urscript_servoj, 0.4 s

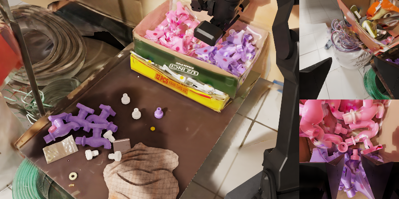R joints -18 115 109 -75 0 -40, 398 -439 152, 14 -4 -99, 37 -93 9, 34. L joints 0 70 75 -44 1 -1, 352 308 297, 78 -1 -63, 0 -100 2, 86. Camera -49 43 655, 54 -32 -78, -51 -86 0
servoj([-0.3173, 2.0154, 1.8951, -1.3019, -0.0029, -0.6964]) # right
rq_move(155) # right
servoj([0.0022, 1.2147, 1.3006, -0.7670, 0.0167, -0.0093]) # left
rq_move(0) # left

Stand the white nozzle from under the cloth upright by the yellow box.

servoj([-0.2200, 1.9000, 1.9188, -1.4074, 0.0043, -0.6399]) # right
rq_move(154) # right
